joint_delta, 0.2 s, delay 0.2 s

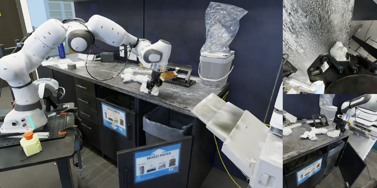R joints -17 51 26 -72 -7 114 -113, 720 60 21, -11 23 -97, -89 -46 0, 58. Camera 315 -1036 493, 26 88 -39, 96 -28 0

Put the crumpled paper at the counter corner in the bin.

R496472508512508456504460
